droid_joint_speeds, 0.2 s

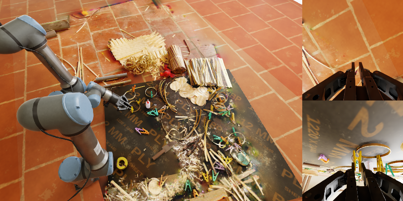R joints -16 -106 -125 -63 45 -63, 417 49 58, 61 -47 -64, 58 81 -4, 17. L joints 30 -105 -80 -85 90 -121, -183 812 278, 0 0 -100, -86 50 0, 12. Camera 311 -507 1051, 23 47 -85, 89 -45 0

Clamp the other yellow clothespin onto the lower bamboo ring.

[0.00, -0.01, -0.03, 0.06, 0.00, -0.02, 0.66, 0.00, 0.00, 0.00, 0.00, 0.00, 0.00, 0.87]
